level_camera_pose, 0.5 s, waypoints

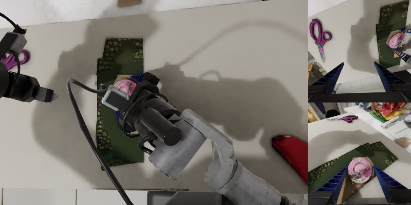R -297 815 64, -68 61 40, 50 0 87, 83. L -485 718 64, 0 100 0, 97 0 -24, 100. Camera 839, -26 96 4, 97 26 0
R426704266432561540550500587083 L379679266500600500597500476100

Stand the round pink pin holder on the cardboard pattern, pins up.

R426697265431561540550500586097
